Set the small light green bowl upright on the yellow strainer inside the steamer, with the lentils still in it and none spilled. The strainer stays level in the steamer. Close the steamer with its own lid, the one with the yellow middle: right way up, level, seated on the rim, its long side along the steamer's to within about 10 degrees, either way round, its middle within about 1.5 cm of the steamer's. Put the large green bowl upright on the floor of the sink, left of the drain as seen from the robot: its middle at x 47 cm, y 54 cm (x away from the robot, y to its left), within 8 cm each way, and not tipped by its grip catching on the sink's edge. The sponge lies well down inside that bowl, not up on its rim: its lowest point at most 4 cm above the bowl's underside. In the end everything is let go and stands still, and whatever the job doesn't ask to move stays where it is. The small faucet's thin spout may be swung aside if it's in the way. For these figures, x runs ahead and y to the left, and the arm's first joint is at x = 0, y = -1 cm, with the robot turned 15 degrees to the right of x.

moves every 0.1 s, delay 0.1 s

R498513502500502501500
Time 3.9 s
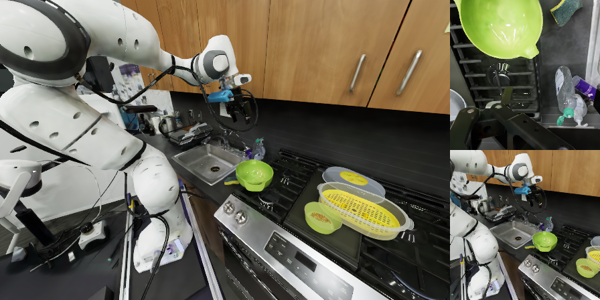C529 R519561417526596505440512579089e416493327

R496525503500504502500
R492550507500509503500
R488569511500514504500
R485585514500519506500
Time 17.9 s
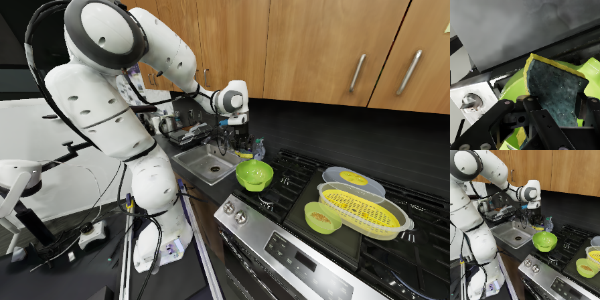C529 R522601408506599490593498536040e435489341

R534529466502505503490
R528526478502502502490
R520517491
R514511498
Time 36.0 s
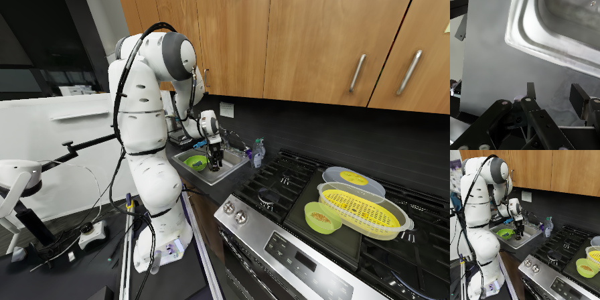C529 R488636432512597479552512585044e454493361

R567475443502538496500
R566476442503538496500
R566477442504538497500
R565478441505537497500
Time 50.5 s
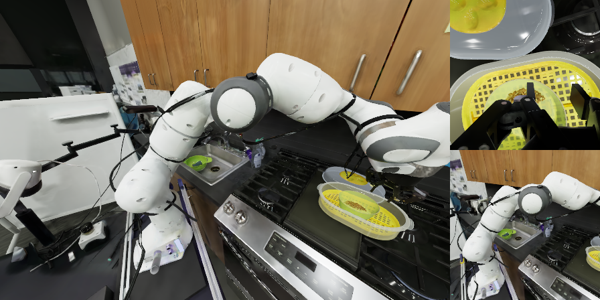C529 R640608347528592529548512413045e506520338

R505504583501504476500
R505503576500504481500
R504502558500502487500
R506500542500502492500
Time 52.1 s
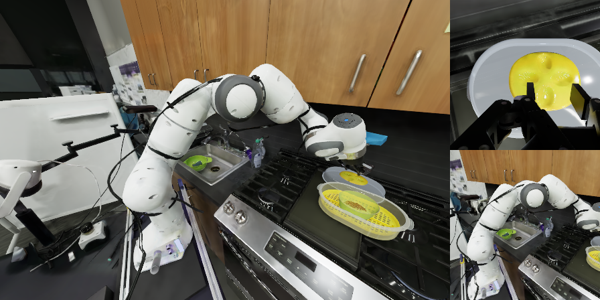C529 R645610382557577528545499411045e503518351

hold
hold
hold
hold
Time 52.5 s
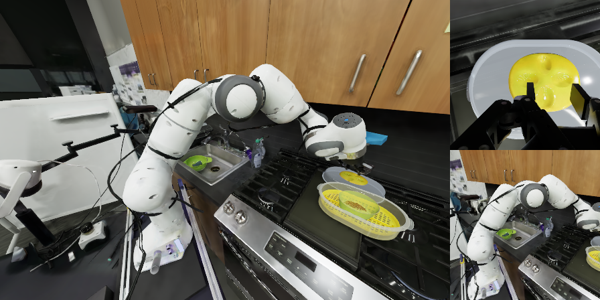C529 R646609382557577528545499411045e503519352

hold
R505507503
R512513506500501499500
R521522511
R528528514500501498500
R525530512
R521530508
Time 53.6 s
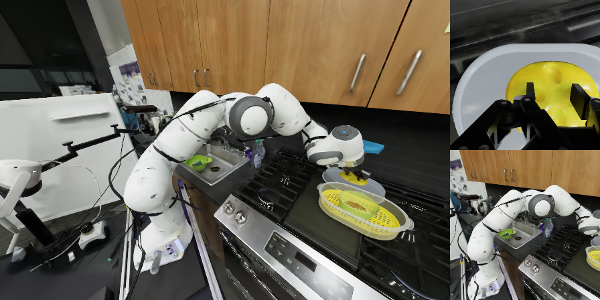C529 R653621386559576527544498410045e511530355

hold
hold
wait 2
R500501499500500500460
R500501500500500500460
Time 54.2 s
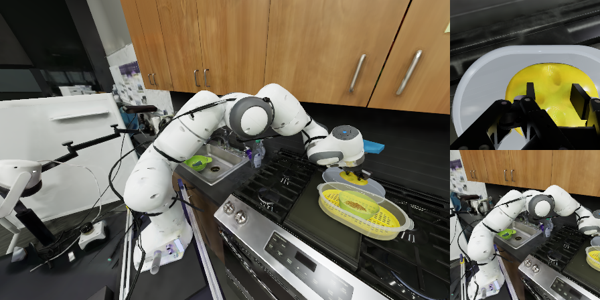C529 R653621386559576528544498410045e511531355

R500500500500500500460
R500501500500500500472
R499501500500500500477
R500500500500500500477
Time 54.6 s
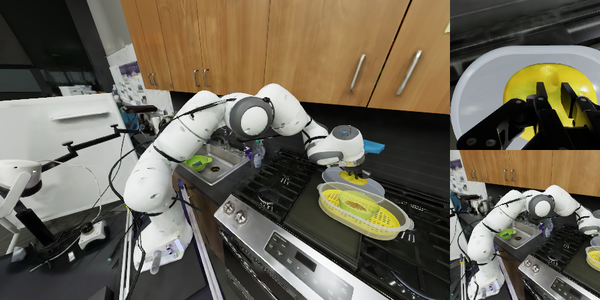C529 R654621386559576528544498410023e511531355

R503491504499499498477
R507481509498498496490
R509459513494494491490
R510440517491491485490
R496430503487491486490
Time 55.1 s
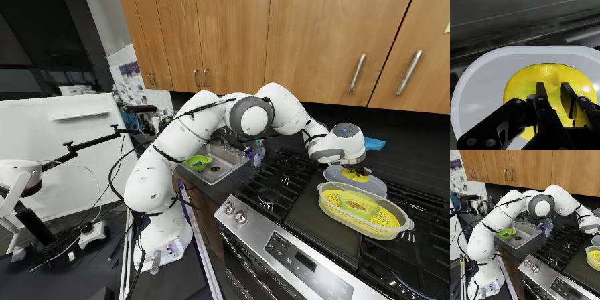C529 R656616388562574527546495411023e510530355

R480428487485492488490
R462442465486495495490
R448457449487498501490
R439474439490499506490
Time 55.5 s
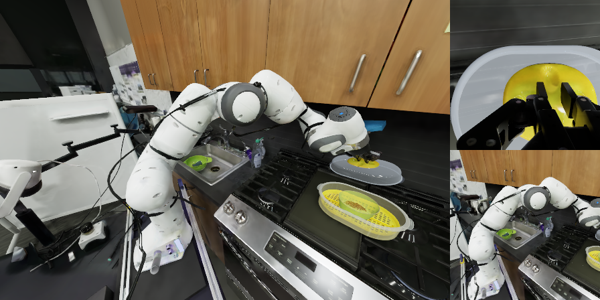C529 R656597385569569524549480415023e504522355

R435486437492499509490
R434495440495498511490
R436500442498496511490
R439504444503492510490
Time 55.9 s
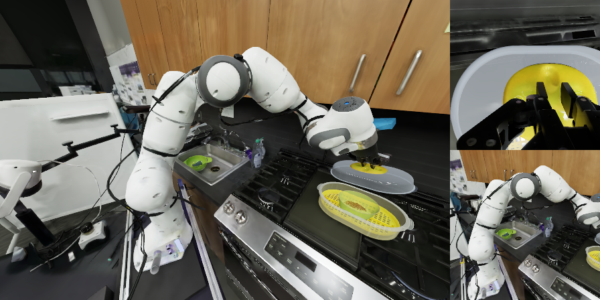C529 R643594366563575518550478416023e494509349

R442506446508488509490
R453506458511485505490
R463504468512484502490
R475499485508488499490
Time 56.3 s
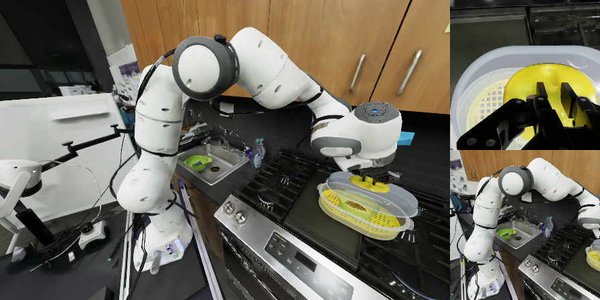C529 R630598349553579530559490420023e488503340

R484497499504492498490
R489494510502496498490
R490493514501497498490
R490493512501497498490
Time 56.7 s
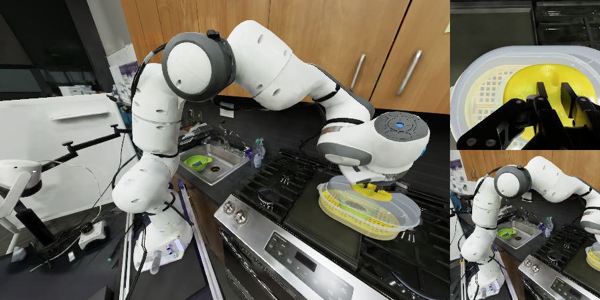C529 R627599344551578537564494424023e487502335

R490493507
R491494503
R493495500
R495497500
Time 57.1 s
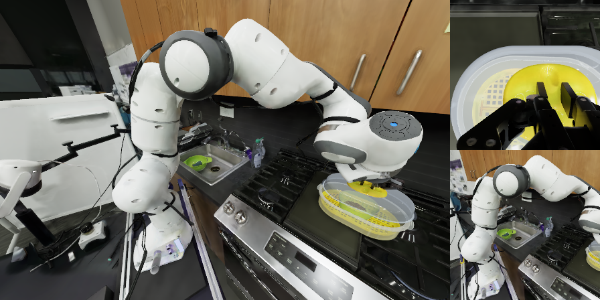C529 R625598347551577539566494425023e486502336

R498499499
hold
R502502499
R503502499
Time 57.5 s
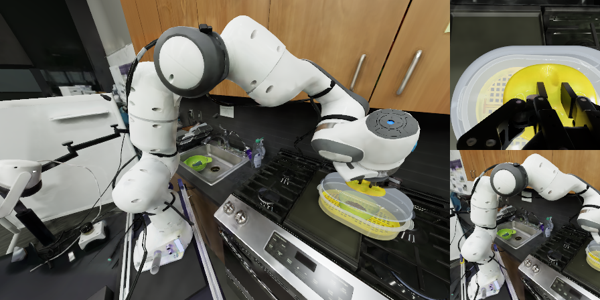C529 R624597347551576539566494425023e485501336

R503501499
R503501499
R503501499
R503501500
R503501500
R503501500
R504508500500502500490
R505515500
R505521500500503501490
R505524501500504501490
R505518500
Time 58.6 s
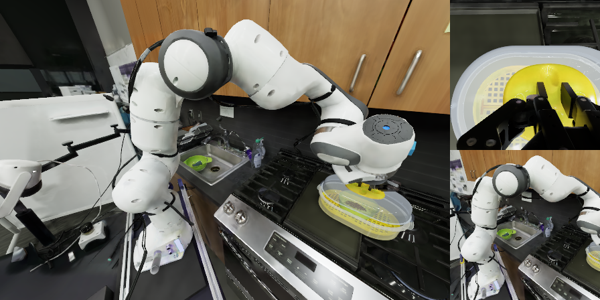C529 R624601347552577538564494424023e486502336

R504510501
R503502501
R503498501
R503497501
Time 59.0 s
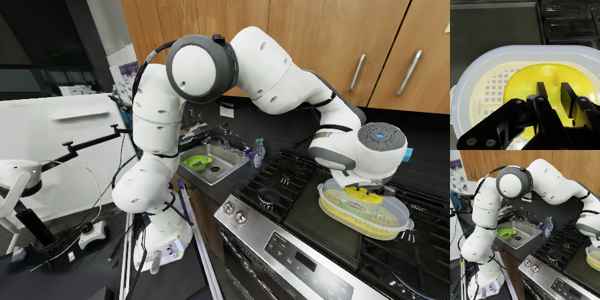C529 R625605346552577537563494422023e488503336

R502498501
R502499501
hold
hold
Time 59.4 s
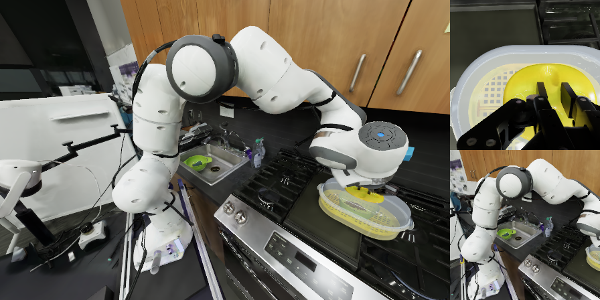C529 R625604347553577537563494422023e488503336

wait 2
R500501501500500500521
R500500500500500500521
R500500500500500500521
R500499499500500500514
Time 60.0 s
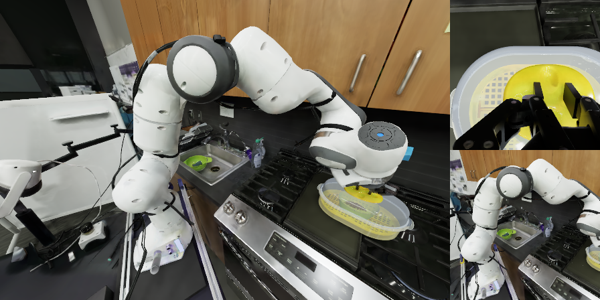C529 R626604347553577537563494422037e488503336

R499490499
R498480499
R485467492
R470458485
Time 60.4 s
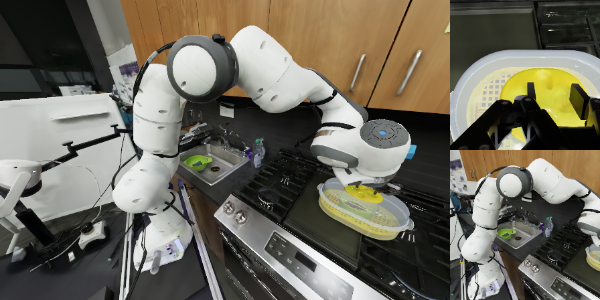C529 R627601346554576537563493422044e487502336

R457450478
R447448475
R448456478499500503500
R452466483499500504500
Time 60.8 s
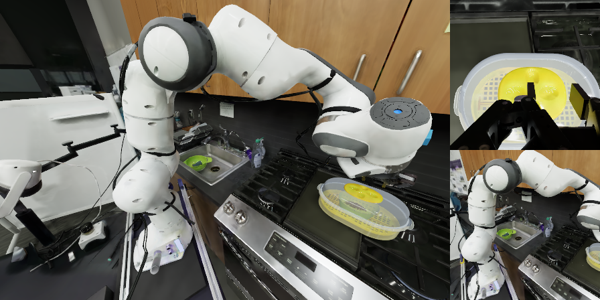C529 R621587340555575537563493422044e479497335

R463482490499500504500
R474495494499500504500
R481504497499501504500
R485507497499501504500
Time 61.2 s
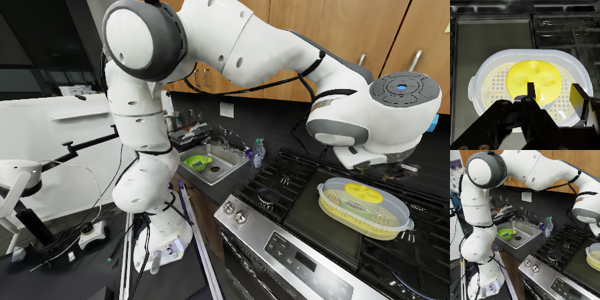C529 R614579338555574538563493423044e469493335

R487506497498501504500
R488504497498501503500
R490502498
R492499499
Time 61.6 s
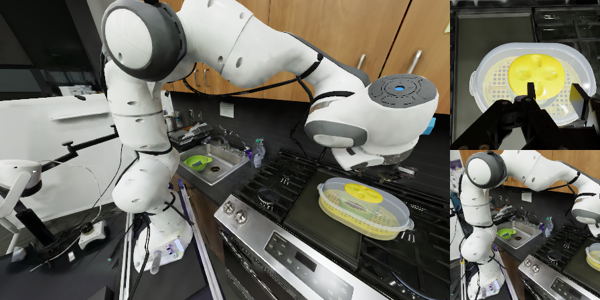C529 R613581337553576537563494423044e469493335

R494498500
R497498500
hold
hold
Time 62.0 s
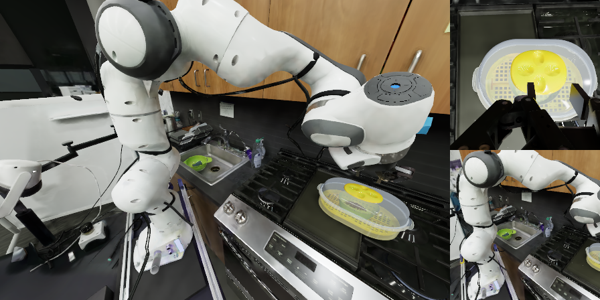C529 R611580337553577536563494422044e467493335

hold
R502501500
R502501500
R502501500
R502501500
R502501500
R502501500
R502501500
R502501500
R502501500
R502501499
R502501499
R502501500
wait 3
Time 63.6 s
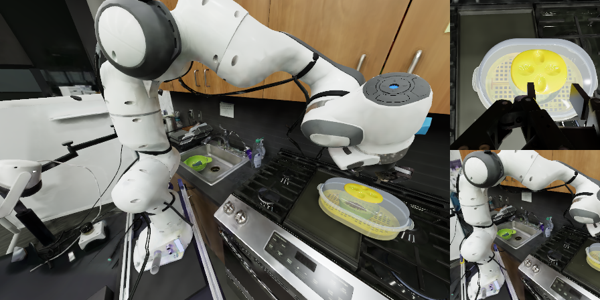C529 R611581337553577536563494422044e467493335

hold
hold
hold
hold
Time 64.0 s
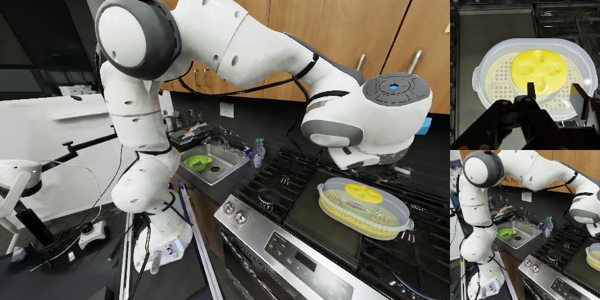C529 R611581337553577536562494422044e467493335

done
